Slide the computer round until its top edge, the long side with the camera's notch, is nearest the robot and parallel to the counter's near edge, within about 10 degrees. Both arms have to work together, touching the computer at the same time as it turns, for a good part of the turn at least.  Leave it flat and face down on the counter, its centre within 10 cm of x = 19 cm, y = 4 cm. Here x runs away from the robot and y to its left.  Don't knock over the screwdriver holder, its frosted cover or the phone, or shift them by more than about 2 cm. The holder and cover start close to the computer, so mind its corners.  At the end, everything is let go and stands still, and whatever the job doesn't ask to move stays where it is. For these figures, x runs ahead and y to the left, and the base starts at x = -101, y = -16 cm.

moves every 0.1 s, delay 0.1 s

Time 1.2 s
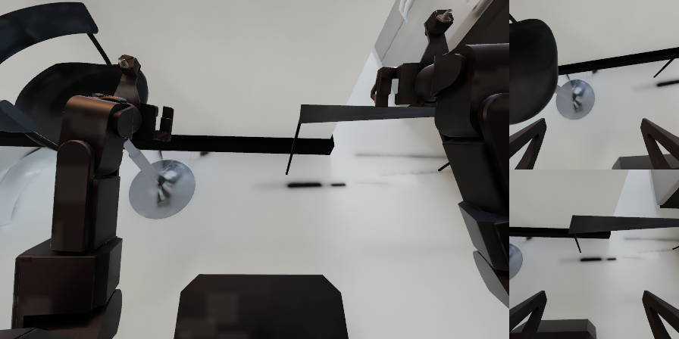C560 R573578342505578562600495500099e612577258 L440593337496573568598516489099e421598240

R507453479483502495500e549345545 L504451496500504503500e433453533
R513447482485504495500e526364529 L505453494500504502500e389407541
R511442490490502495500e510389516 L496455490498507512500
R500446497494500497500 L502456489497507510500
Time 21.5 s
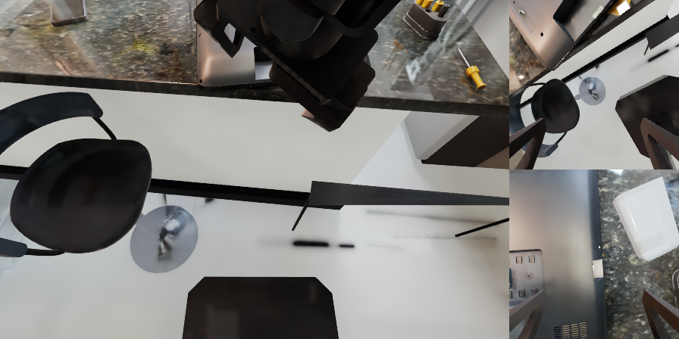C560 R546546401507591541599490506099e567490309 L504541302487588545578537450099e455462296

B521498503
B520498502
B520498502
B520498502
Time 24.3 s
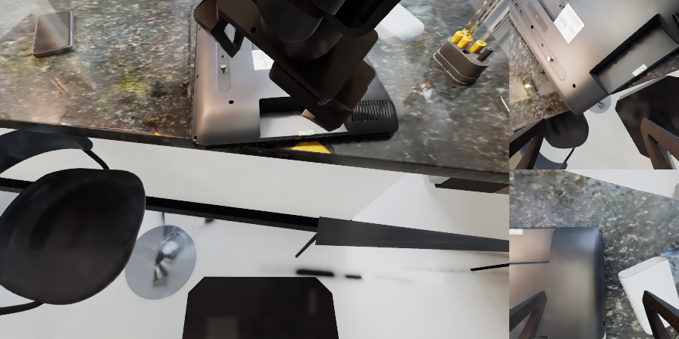C560 R546547404506591541599490507099e568491311 L504543305487588545579537451099e455464298

B521499503
B521499503
B521500502
B521500502
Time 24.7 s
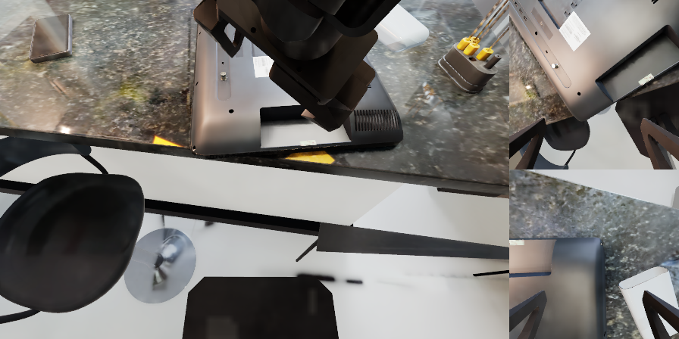C561 R548549402506591541599490506099e570493309 L507544303487588545579537450099e458465297

B521500502
B521500502
B521499503
B521499503
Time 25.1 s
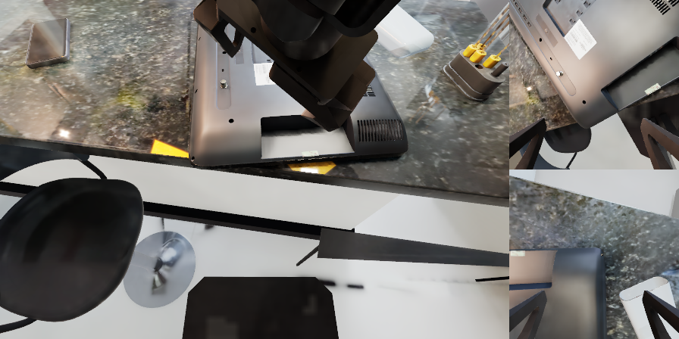C561 R545549402506591541599490507099e567493309 L504544303487588545579537451099e455465296

B520499503
B520500503
B520500502
B521500502
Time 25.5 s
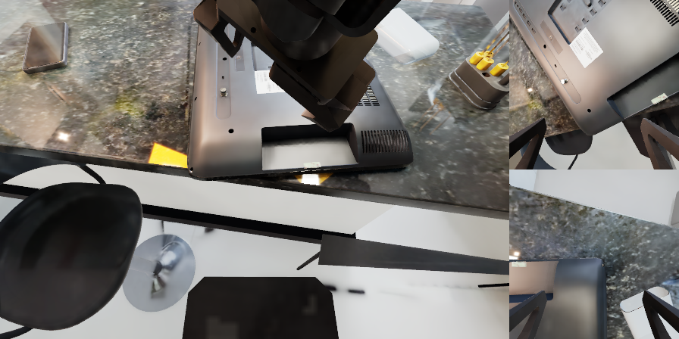C561 R550544403507591540599490505099e570488310 L506540305488588546578537449099e457461300

B516500502
B511500501
B506500501
hold
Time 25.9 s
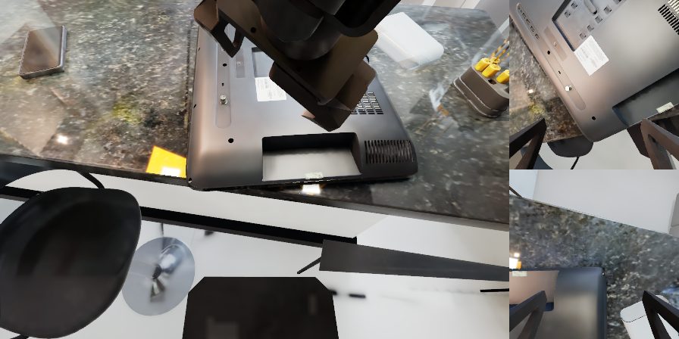C560 R545549405506591541599490507099e567493312 L504544306486588545579537451099e455465299

hold
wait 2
R490508492498500499500 L495504498495497503500
R480516484496501499500 L490506495490495506500
R476516484495498499500 L492503500493496504500
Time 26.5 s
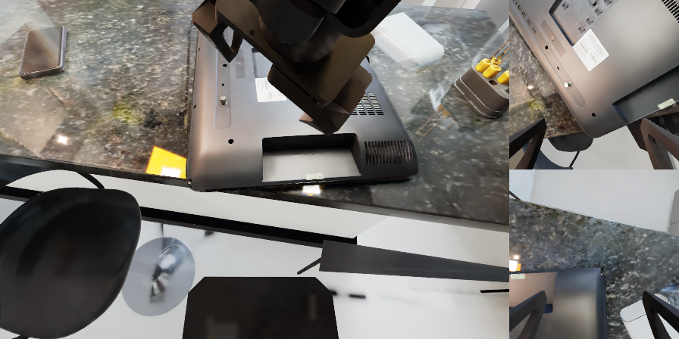C560 R545549404508591540599490504099e567493312 L503546304483590539579537450099e455465299

R476526487494496500500 L493503502494495504500
R481534491494498500500 L490505501491493506500e497505503
R487531492494498500500 L492504503494494505500e497508505
R492527496497499500500 L493510500491494504500
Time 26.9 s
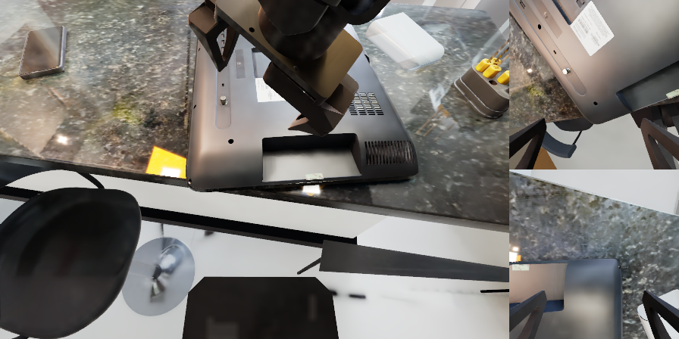C560 R539559400508594534599489507099e565496313 L500547303473592528579537451099e456465299

R498521500 L492514498488494507500
R500519500 L494514502488492508500
R500521498 L495515502487491508500e508513508
R502517499e504514502 L498516501487492508500e511516510
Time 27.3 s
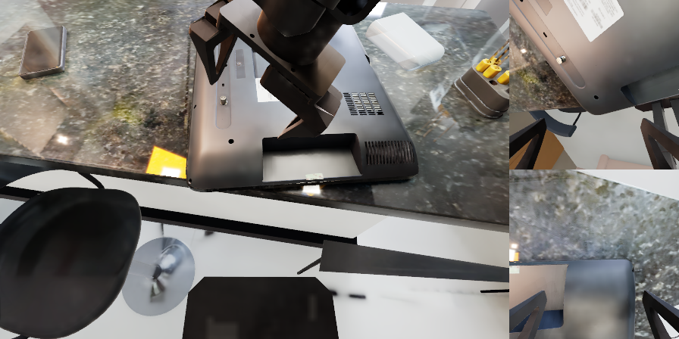C560 R538567399508594533599490507099e564501315 L497552302463592509579537451099e457467300

R505513500e505512501 L500518502487493508500
R504510500 L500520501493495505500
R508506501 L501521503
R508504500 L498517499
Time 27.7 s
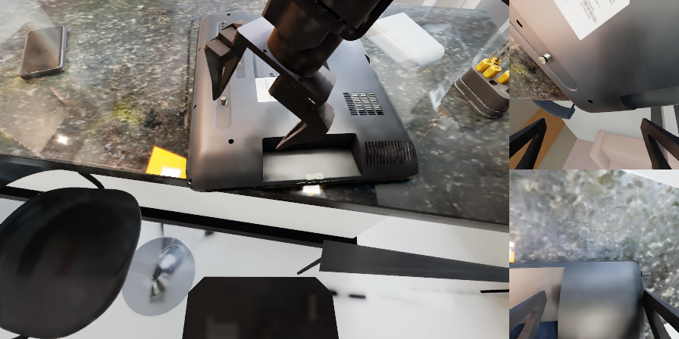C560 R538571399508594533599488508099e565505315 L497559302455589494580537452099e461473304

R506503500 L497513499
R504502500 L497512500
R503502500 L497512499
R503502500 L496510499
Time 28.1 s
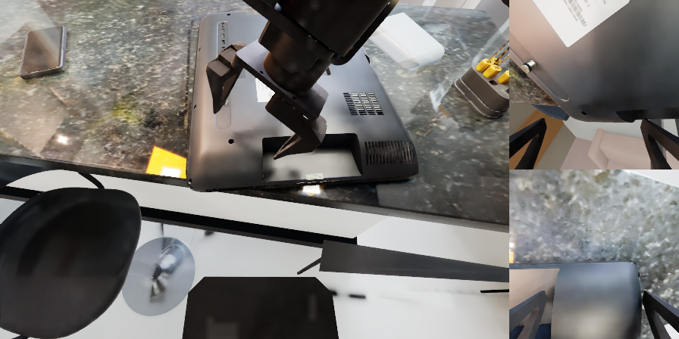C560 R539572399508594533599488508099e565505315 L496564302455589492580536453099e461478306

R503501500 L496508500
R503501500 L495508499
R502501500 L495506498
L494506498
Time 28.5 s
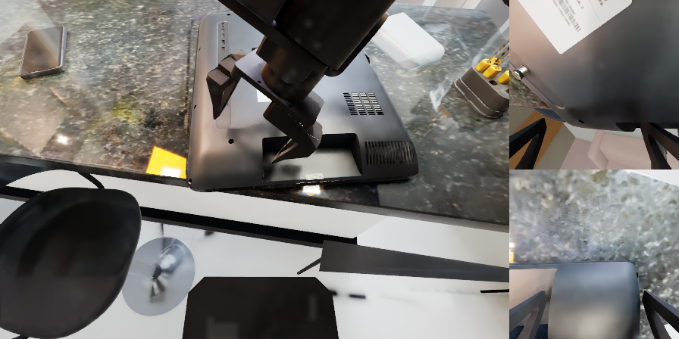C560 R540572399508594532599489507099e566505315 L496566302455589493580536453099e461480307

L493506499
L493506499
L495503499
L496502499
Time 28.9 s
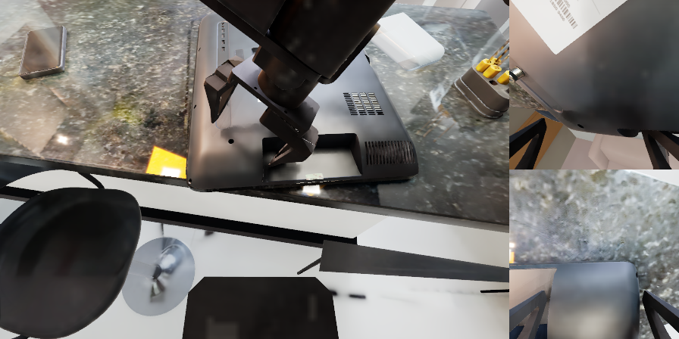C560 R540572399508594532599489507099e566505315 L495568302455589493580536452099e461481308

L496501499
L497501499
L497501500
L497501500
L498501500
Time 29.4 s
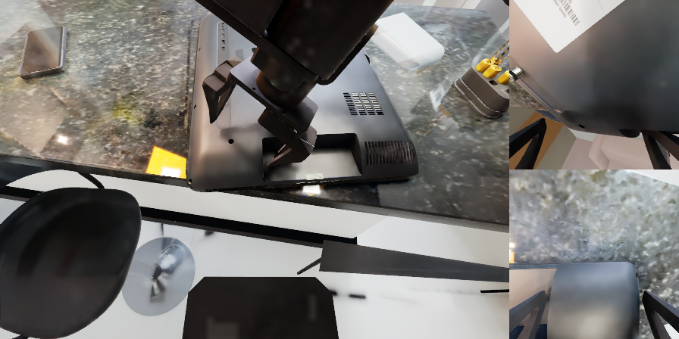C560 R540572399508594532599489507099e566505315 L494568302455589493580536452099e461481308

hold
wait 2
R504501500 L496501500499501501500
R507501500499499500500 L492501500
R507501500 L492500500
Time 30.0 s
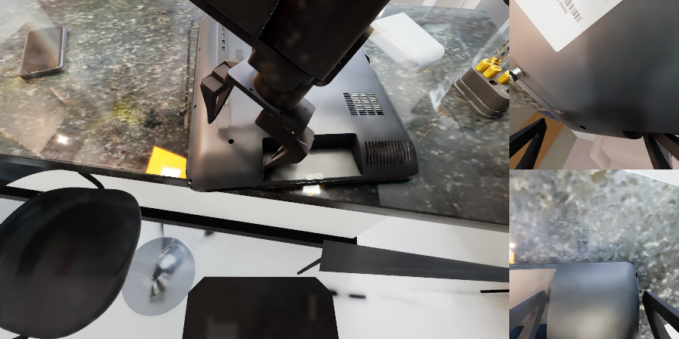C560 R540572399508594532599489508099e566505315 L494568302455589493579536451099e460481308

R506500501 L492500499
R504499502500501499500 L489500497499498502500
R504499502 L486500496499497504500
R505498504501501499500 L482500495498497504500
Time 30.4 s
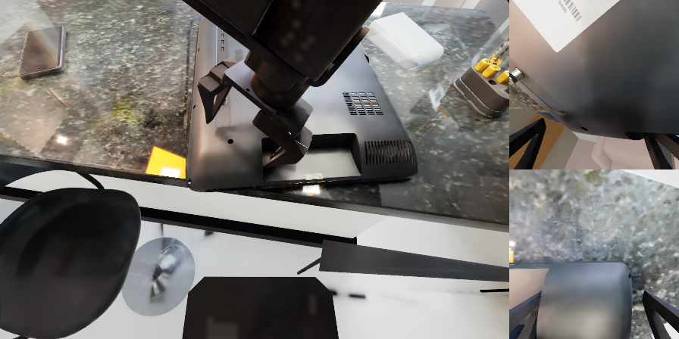C560 R542572400507595532599490508099e567505315 L493568302455589493579536450100e459481308

R506497505502502499500 L478500494498497505500
R507496505502502498500 L477500493498497506500
R507496504502502498500 L477500493498497506500
R500500500500500500500 L500500500500500500500 B500500500
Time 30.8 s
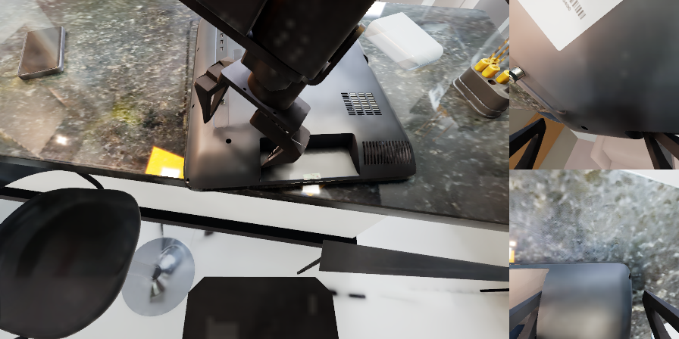C560 R541572400507595531599490508099e567505315 L492568302455589493579536451100e458481308

L500500500500500500500
R502499501 L498500499
R502499501
R502499501
R500500499501501499500 L497500498
R498501498501502498500 L496501497500498502500
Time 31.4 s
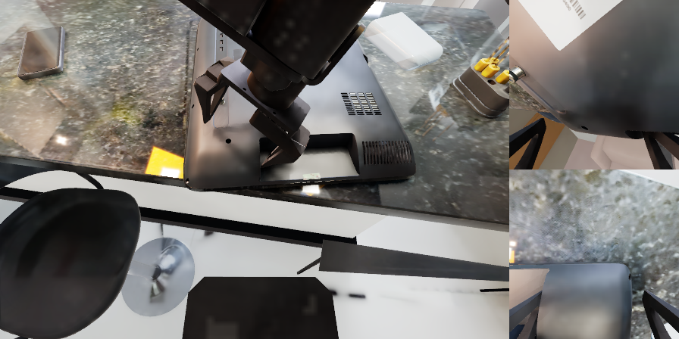C560 R541572400507595532599490508099e566505315 L492568302455589493579536451100e458481308

R498501498 L495501497
R498500499 L494501497
R499499500 L491501497499498502500
R500499501 L488501495498498503500
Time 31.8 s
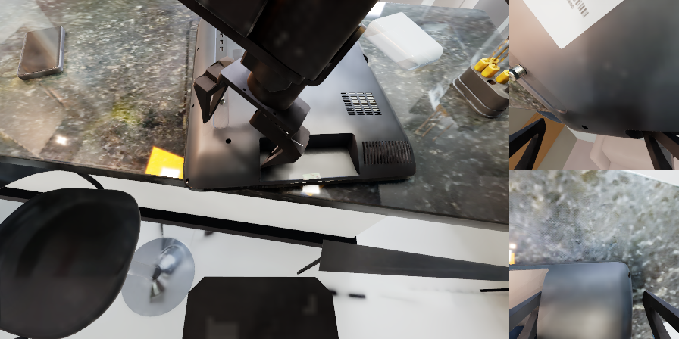C560 R541572400507594532599490506099e566505315 L492568302455589493580536452100e458481308

R501499502501500499500 L485501494498497504500
R503498502 L482501493497497504500
R504498502 L481501492497497504500
R505498503501502498500 L480501492497497505500
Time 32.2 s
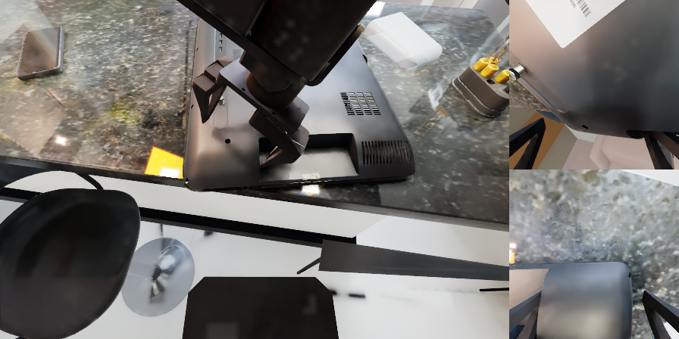C560 R541572400507594532599490507099e566505315 L492568302455589493580537452101e458481308

R506498503 L480501491497497505500
R508498503 L481501491496497505500
R509498503 L480501491496497505500
R509498503501502498500 L480501491497497505500
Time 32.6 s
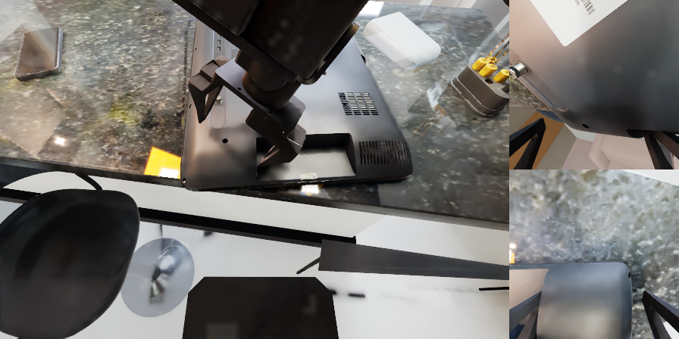C560 R540572400507594532599490507099e566505315 L491568302455589492580537453101e457481308

R509498503501503498500 L480502491497498505500
R509498503501503498500 L480502491497498505500
R509498502501503499500 L478502492497498505500
R509498502501504499500 L477502492497498504500
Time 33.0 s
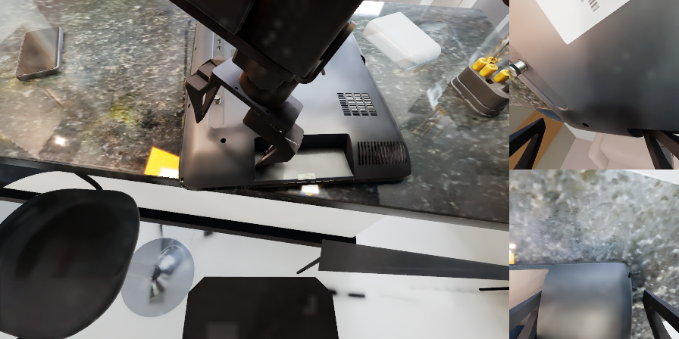C560 R540572399508595532599490506099e566505315 L490568302455589492581537454101e456481308

R509498501501504499500 L477502492497497504500e486503501
R500500500500500500500 L500500500500500500500 B500500500
R500500500 L500500500500500500500 B500500500
L506500499
